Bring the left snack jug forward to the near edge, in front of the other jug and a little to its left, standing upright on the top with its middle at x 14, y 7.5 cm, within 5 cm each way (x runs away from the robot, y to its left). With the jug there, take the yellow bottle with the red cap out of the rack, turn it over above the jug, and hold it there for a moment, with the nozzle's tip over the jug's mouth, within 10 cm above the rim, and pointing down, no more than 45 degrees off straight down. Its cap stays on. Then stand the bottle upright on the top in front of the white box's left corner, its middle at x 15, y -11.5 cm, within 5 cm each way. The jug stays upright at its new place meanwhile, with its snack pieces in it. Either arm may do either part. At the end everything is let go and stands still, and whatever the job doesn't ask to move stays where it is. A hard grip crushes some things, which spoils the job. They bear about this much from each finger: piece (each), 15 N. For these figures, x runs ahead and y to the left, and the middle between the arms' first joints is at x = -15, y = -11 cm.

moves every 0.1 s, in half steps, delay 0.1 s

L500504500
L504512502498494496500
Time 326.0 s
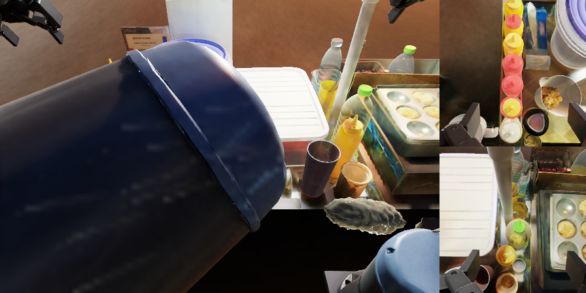C544 R589554382500587549600501498088 L408561389502590544600498498088

L508528503493488491500
L515542506488482487500
L517558508486478486500
L523566507484472484500
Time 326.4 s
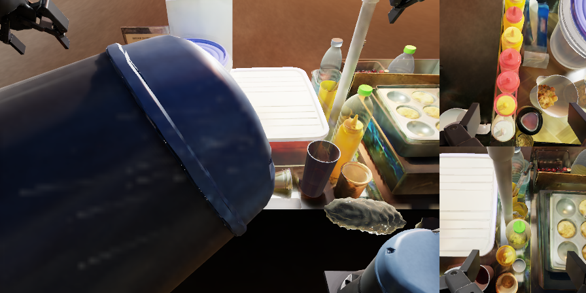C544 R589554382500587549600501498088 L409565390503591542600494505088

L527576505482468482500
L532582502480466482500
L536588500478464484500
L538590497476462487500
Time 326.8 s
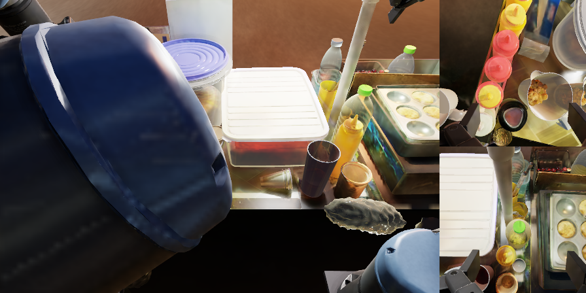C544 R589554382500587549600501498088 L415580391507595531595484528088

L539590493476460489500
L541588491477460491500
L541584487477462495500
L539578485479464496500
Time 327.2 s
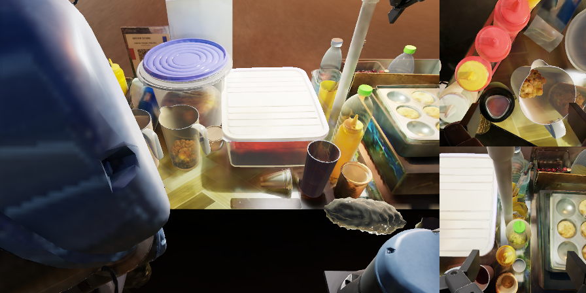C544 R589554382500587549600501498088 L422596389507598519584484553088

L534572484482468498500
L530562484484472500500
L524550485486478502500
L519538488490484501500
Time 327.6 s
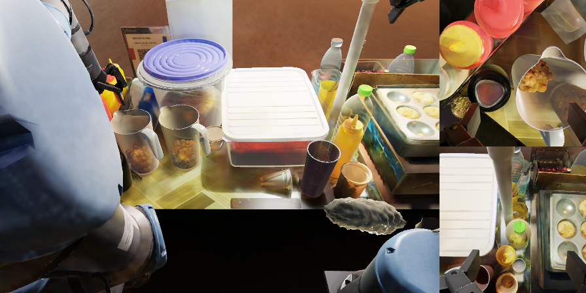C544 R589554382500587549600501498088 L428608387505600508571490570088

L511524491494490501500
L505512495
hold
hold
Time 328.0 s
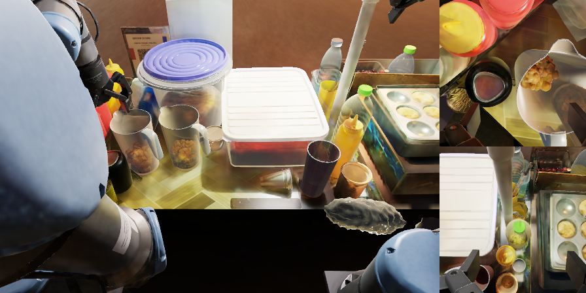C544 R589554382500587549600501498088 L430612385504600505567493574088

hold
hold
L498510500500500500460
L496518500500500500460
L496526500500500500460
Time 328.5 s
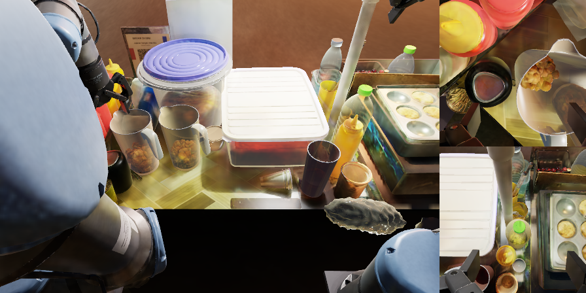C544 R589554382500587549600501498088 L430613385504600505567493574079

L496526498500500500460
L496518498500500500466
L496516500500500500473
L498516500500500500488
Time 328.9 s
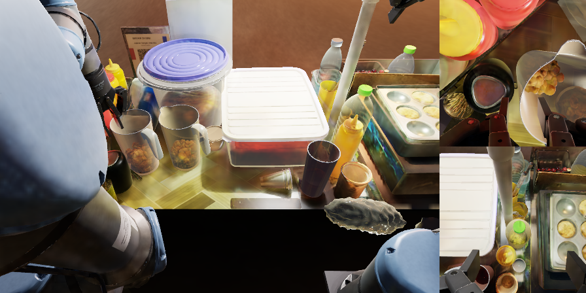C544 R589554382500587549600501498088 L429617385504600505567493574026

L498518500
L498516500
L498514500
L500516500
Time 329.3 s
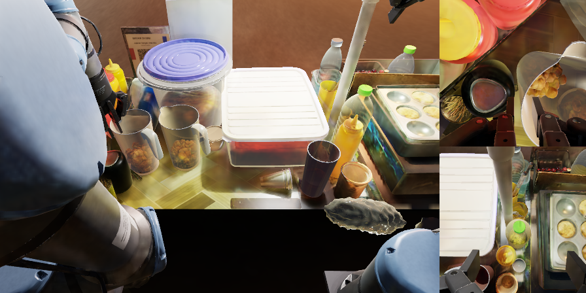C544 R589554382500587549600501498088 L429620385504600505567493574020

L500510500
L500506500500500500480
L500500500500500500480
L500500500500500500480
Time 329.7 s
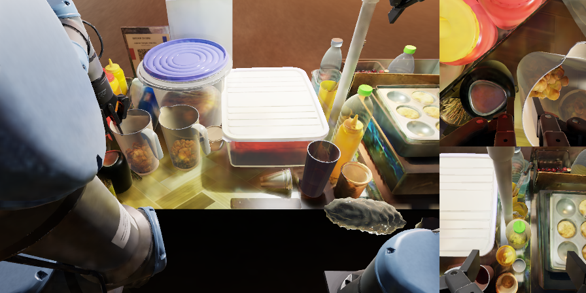C544 R589554382500587549600501498088 L429622385504600505567493574012

hold
L500488500
L500478500
L498468500
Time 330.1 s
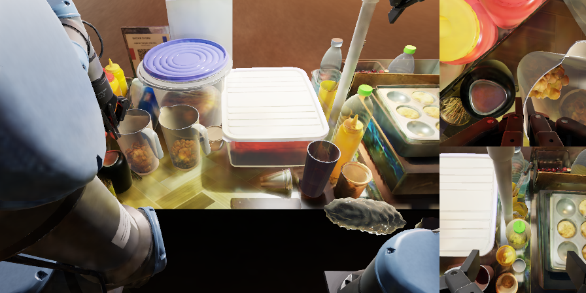C544 R589554382500587549600501498088 L429622385504600505567494574004

L498466502
L498476502
L498488502
hold
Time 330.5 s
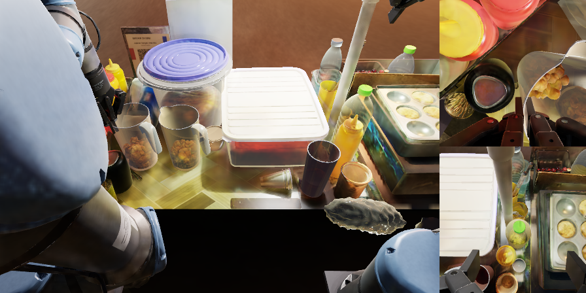C544 R589554382500587549600501498088 L429617385504600505567494574004

hold
L507492495
L517486490
L522484483
L522486483
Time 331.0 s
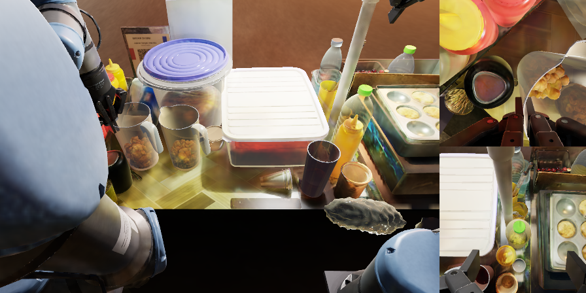C544 R589554382500587549600501498088 L430616384504600505567493574004

L520488480
L519492478
L517494474
L517496472
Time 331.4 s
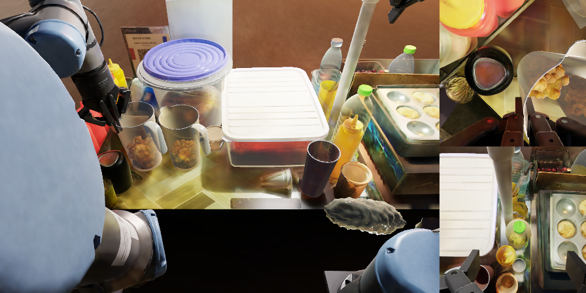C544 R589554382500587549600501498088 L434613380504600505567493574004

L517498472
L515500472
L515502470
L512504466
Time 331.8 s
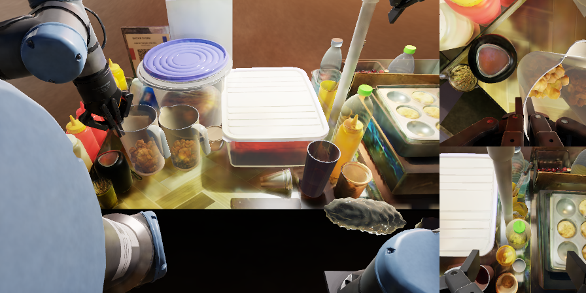C544 R589554382500587549600501498088 L437612376504600505567493574004

L514506466
L511506471
L511508473
L509510471
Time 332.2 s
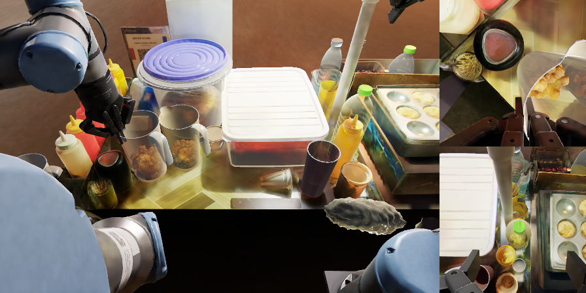C544 R589554382500587549600501498088 L439613370504600505567493574004

L510512469
L509512471
L509514473
L509516473
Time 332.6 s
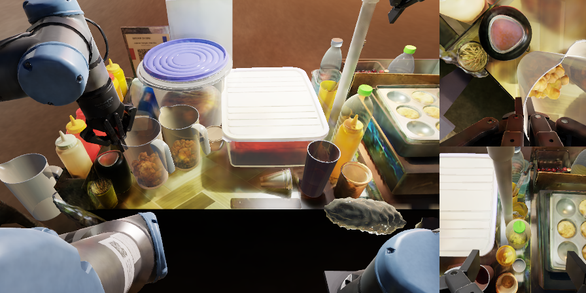C544 R589554382500587549600501498088 L440614366504600505567493574004

L509518475
L507520475
L508524479
L506526483
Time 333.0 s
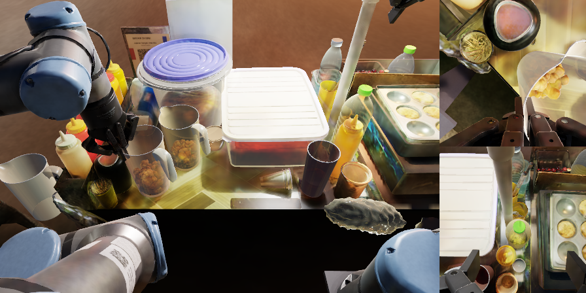C544 R589554382500587549600501498088 L442618361504600505567493574004

L503522492
L502516496
L500508500
L500504500
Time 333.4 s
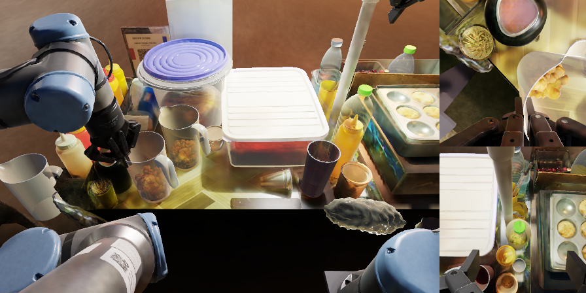C544 R589554382500587549600501498088 L442621359504600505567493574004

L500502500500500500526
L500502498500500500526
L500490498500500500540
L500478498500500500540
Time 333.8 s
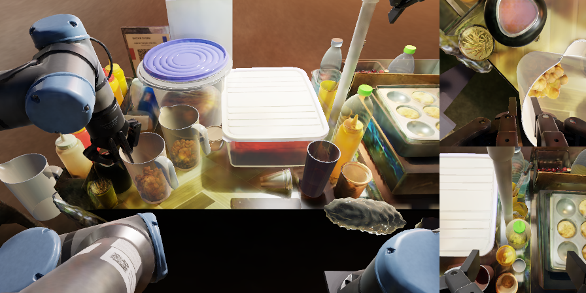C544 R589554382500587549600501498088 L442621359504600505567493574016

L500466500500500500540
L500464502500500500540
L500464500500500500532
L500466500500500500519
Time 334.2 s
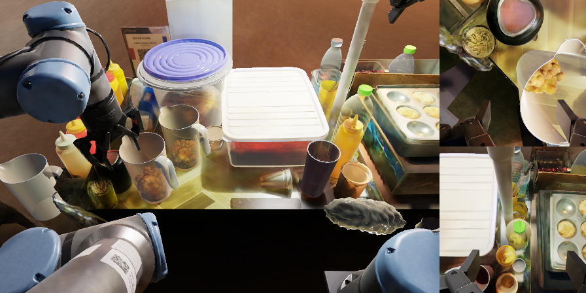C544 R589554382500587549600501498088 L442616359504600505567493574075

L500466500500500500506
L500470502
L500482500
L500494500
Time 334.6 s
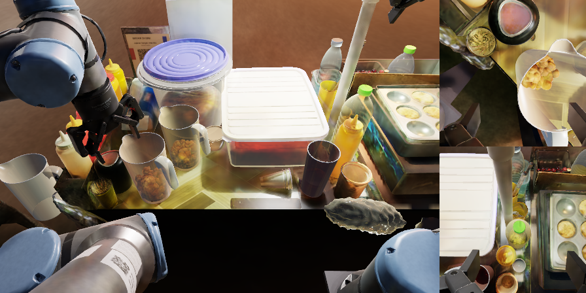C544 R589554382500587549600501498088 L442611359504600505567493574088

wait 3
L499494506
L489480529500510500500
L477462561500520502500
L463446597500532502500
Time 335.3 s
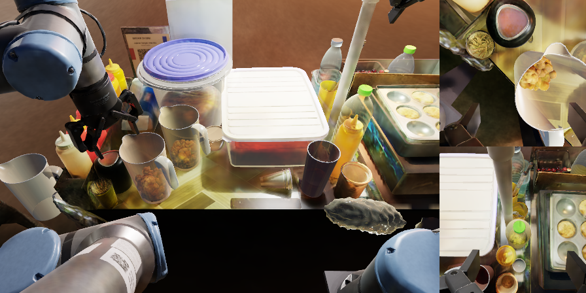C544 R589554382500587549600501498088 L442609361504600505568493573088

L453440628498538504500
L440442658498546504500
L433456679498550504500
L426472694498554504500
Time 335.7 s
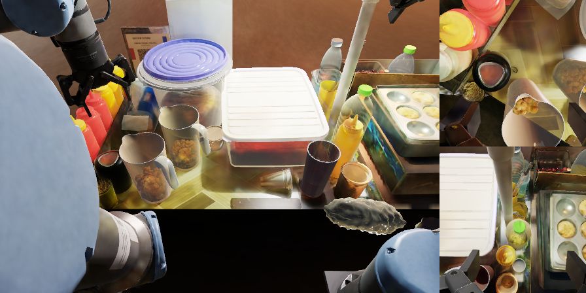C544 R589554382500587549600501498088 L432598386503600504585496552088

L423492700498554504500
L421512699497552504500
L424530686497550504500
L431542667497544504500
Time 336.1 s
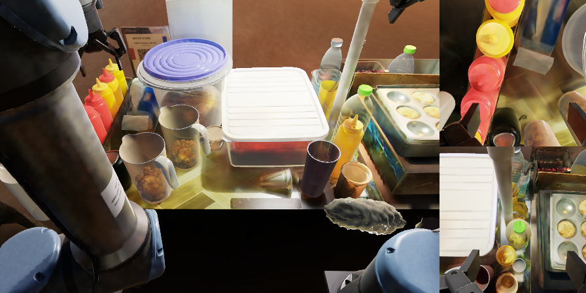C544 R589554382500587549600501498088 L418596422501600502598498521088

L442546638498538502500
L456542604498528500500
L471530564500518500500
L487516530500508500500
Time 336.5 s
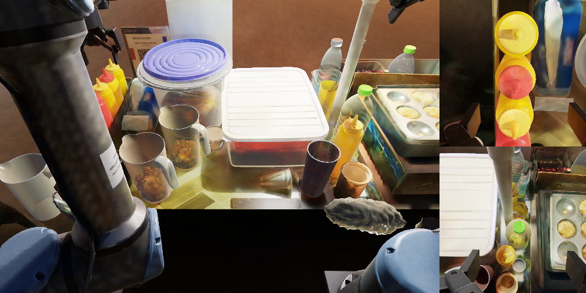C544 R589554382500587549600501498088 L409604445500600500600500499088

L495504509
L498500502
hold
hold
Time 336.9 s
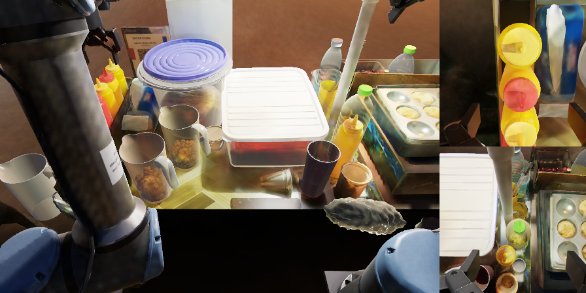C544 R589554382500587549600501498088 L408605448500600500600500496088

hold
R492500503502498500500 L500512498500500500472
R486500504 L500522498500500500472
R479502507504496502500 L500532498500500500473
R477502507504494502500 L498532498500500500490
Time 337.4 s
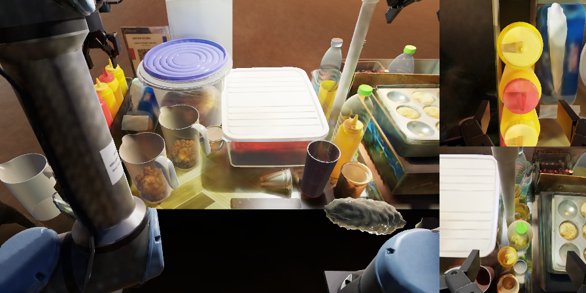C544 R588554382500587550600501499088 L408607448500600500600500496065

R471502508506492501500 L498532498
R469502508506492501500 L500532498
R469502508506494503500 L500532498
R469502508506494503500 L500532498
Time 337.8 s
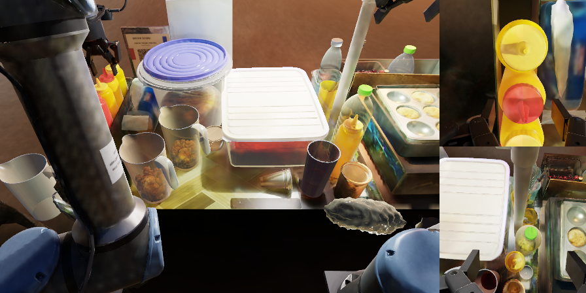C544 R583554383497585552600501503088 L407612447500600500600500496060

R469502508506494501500 L500520500
R469502508506492501500 L500510500
R469502508506492501500 L502502500500500500460
R469502508506492501500 L502500500500500500460
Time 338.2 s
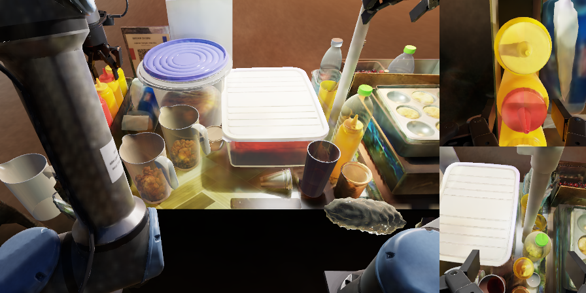C544 R578555385494583555600502507088 L407616447500600500600500496060

R467502508508494501500 L500500500500500500460
R469502510506494501500 L500500500500500500460
R469502508506494503500 L500488500500500500460
R469502510506492501500 L502476500500500500460
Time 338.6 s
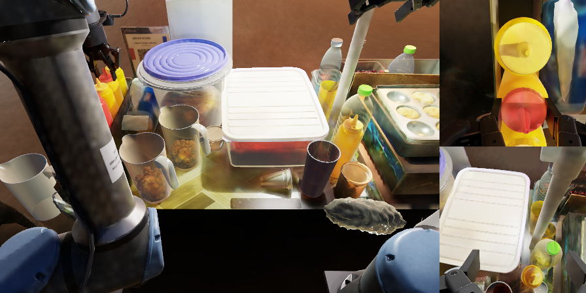C544 R571555387490580559599503513088 L407616447500600500600500496046

R467504508506492501500 L500466500
R469502508506492501500 L500462500
R469502508506494503500 L500462500
R469502508506494503500 L500460502
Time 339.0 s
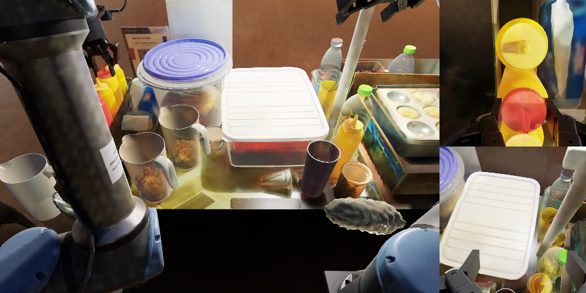C544 R565555388486578561598504518088 L407611447500600500600500496046

R469502508506494501500 L500460502
R469502508506492501500 L500462502
R469502508508492501500 L500462500
R469502510508492501500 L500462502
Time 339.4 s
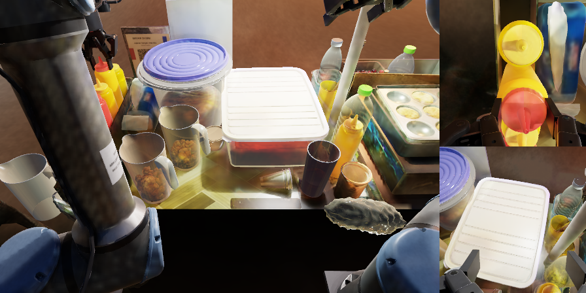C544 R560555389483575563598504521088 L407606447500600500600500496046

R469502508506494501500 L500460502
R469502510506494501500 L500462502
R469504508506494501500 L500460500
R469504510506492501500 L500462500
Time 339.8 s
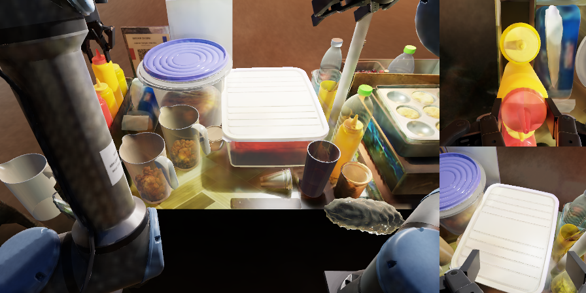C544 R554556391479572566596504526088 L407600447500600500600500496046

R469502508506492501500 L500460500
R467502508506492501500 L500462502
R467502508506494501500 L500460500
R469502510506494501500 L500462500
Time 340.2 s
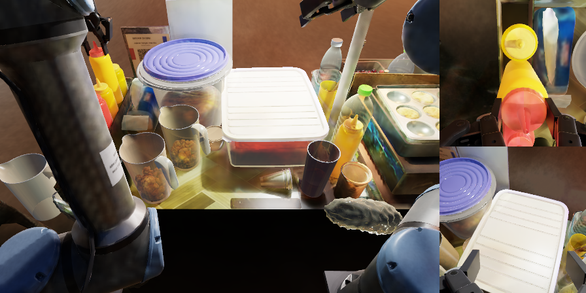C544 R548556392475569568595504531088 L407594447500600500600500496046

R469504510506494501500 L500462500
R469504508506492501500 L500462502
R467504508506492501500 L500462502
R467502508506492501500 L500462500
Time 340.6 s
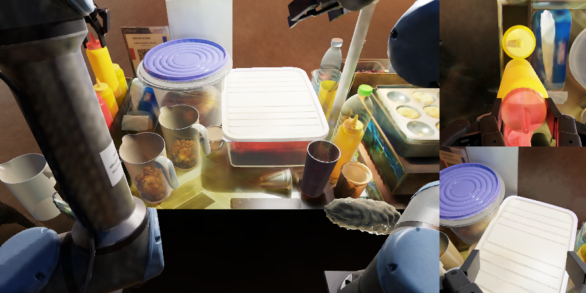C544 R543556394471566570594504535088 L407588447500600500600500496046

R467504508506492501500 L500462500
R469504508506494501500 L500460500
R469504508506494501500 L500460500
R469502508506494501500 L500462500
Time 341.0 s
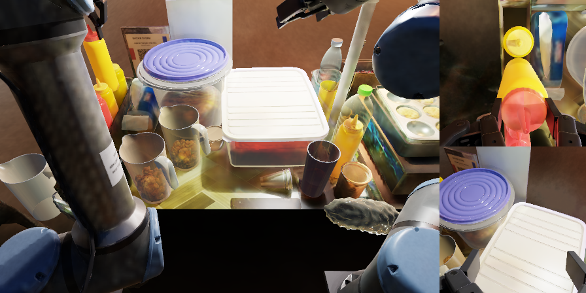C544 R537557395468563571592503539088 L407582447500600500600500496046

R469502510506492501500 L500464500
R469502510506492501500 L500462500
R469498508506492501500 L500464500
R470494506506492501500 L500466502
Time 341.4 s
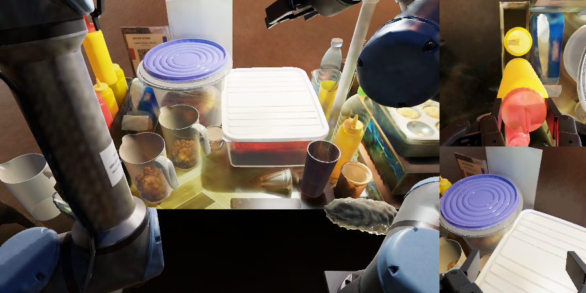C544 R531557397464559572590502544088 L407576447500600500600500496046

R480494504504494502500 L500478502
R480492504504494502500 L500478502
R478488505504494502500 L500474500
R473482507506494501500 L500464500
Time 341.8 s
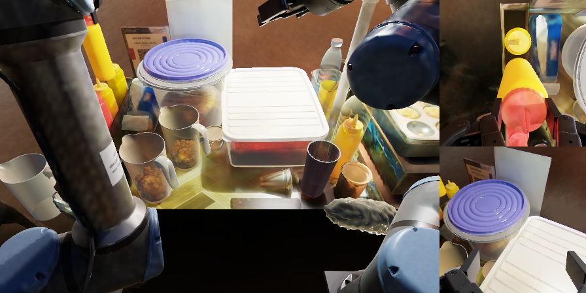C544 R527555398460557572588502547088 L407571447500600500600500496046

R473480507506494503500 L500466500
R473480507508492503500 L500466502
R473480507508492503500 L500466502
R473480507508492501500 L500466500
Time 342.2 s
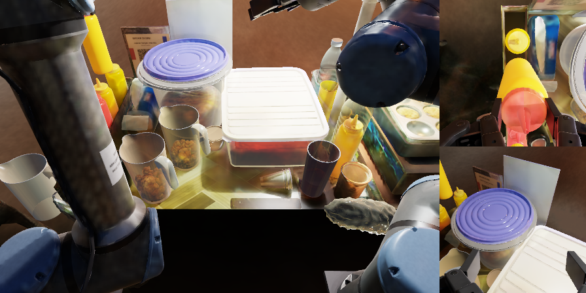C544 R523552399457554573586501550088 L407566447500600500600500496046

R473480507506492501500 L500466500
R482486504504494502500 L500478500
R492494501 L500490502
hold
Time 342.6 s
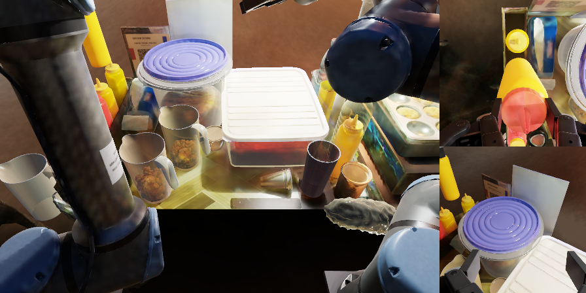C544 R518549400453550572584500555088 L407560447500600500600500496046

hold
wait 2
R486502504
R451510508502496500500
R397524512504490502500
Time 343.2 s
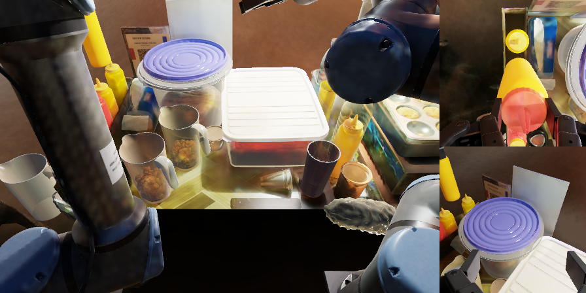C544 R518549400453550573584500555088 L407560447500600500600500496046

R344540509506486503500
R306556495507484505500
R283570473509482505500
R276580448509480505500
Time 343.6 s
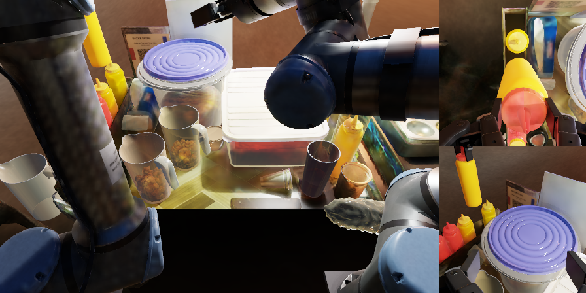C544 R489557401445546570579500562088 L407560447500600500600500496046

R286588427509480505500
R308588412507480507500
R342582410505482507500
R382566419503486506500
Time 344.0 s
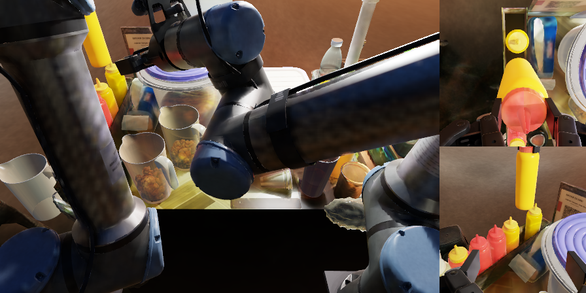C544 R455570390436540566571499570088 L407560447500600500600500496046

R429544446502492504500
R469520476
R493506495
hold
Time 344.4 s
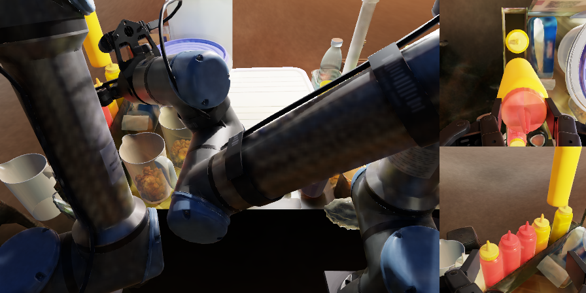C544 R439579379431537562567500575088 L407560447500600500600500496046

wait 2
L505496487500496500490
L520486449500486500490
L544476396500470500490
L564472347500456500490
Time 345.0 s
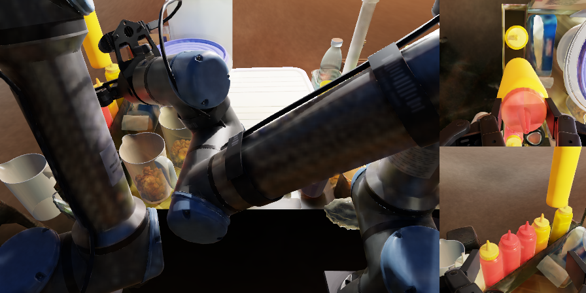C544 R439579379431537562567500575088 L409559442500600500600500502046

L577482316500448500490
L579500299500444500490
L575518300500446500490
L565530321500450500490
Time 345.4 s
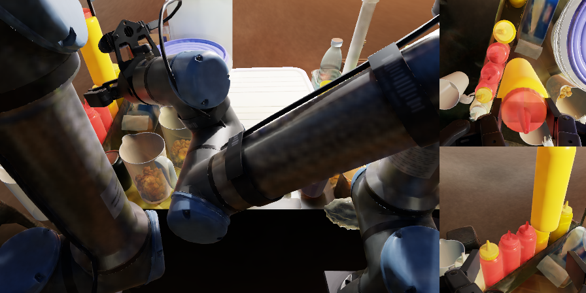C544 R439579379431537562567500575088 L421557414500600500596500529046

L549534357500460500490
L531526408500474500490
L513514458500488500490
L505504489
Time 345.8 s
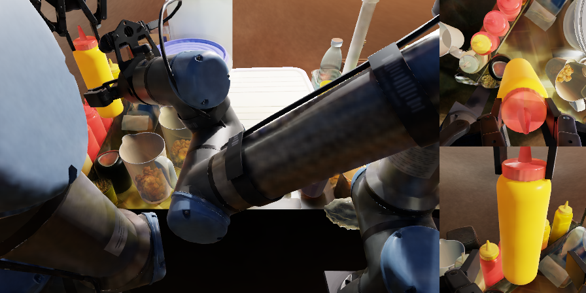C544 R439579379431537562567500575088 L431562387500600500584500553046

hold
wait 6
L507500493
L516502486
L524504479
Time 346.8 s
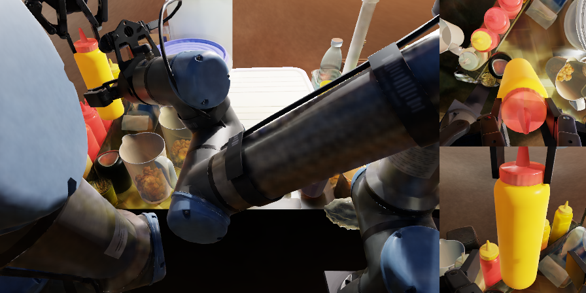C544 R439579379431537562567500575088 L432563385500600500584500555046

L524504479
L522502479
L522502479
L521502477
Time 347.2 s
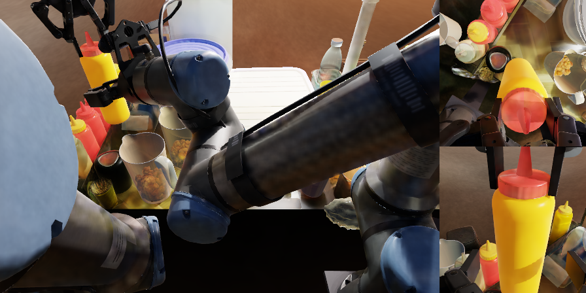C544 R439579379431537562567500575088 L436563382500600500584500555046

L524502479
L522500479
L522500479
R500500500500500500460 L512500486
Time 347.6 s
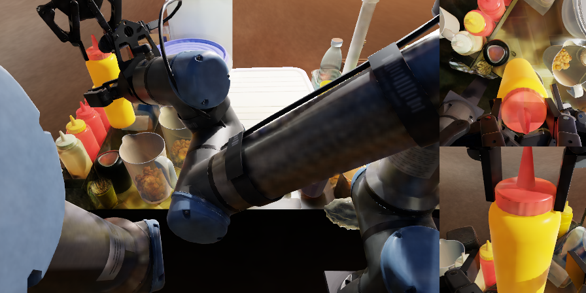C544 R439579379431537562567500575088 L440563379500600500584500555046

R500500500500500500460 L507500493
R500500500500500500460
R500500500500500500460
R500500500500500500460
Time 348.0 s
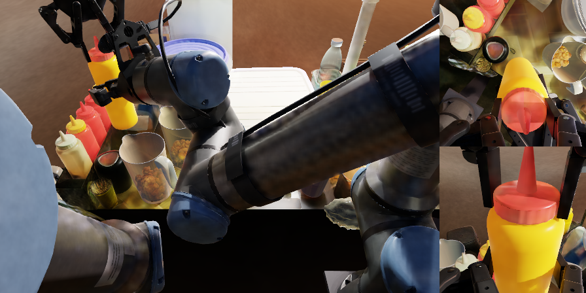C544 R439579379431537562567500575058 L441563377500600500584500555046

R500500500500500500460
R500500500500500500460 L500500500500500500540
L500500500500500500540
L500500500500500500540
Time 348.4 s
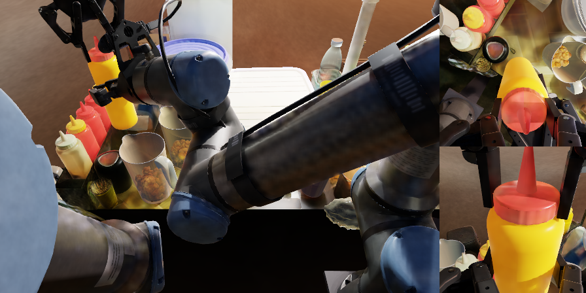C544 R439579379431537562567500575057 L441563377500600500584500555049

L500500500500500500535
R500498500507500509490 L500488500500500500522
R500498500516500518490 L500476500500500500508
R498500500523500525490 L500466502
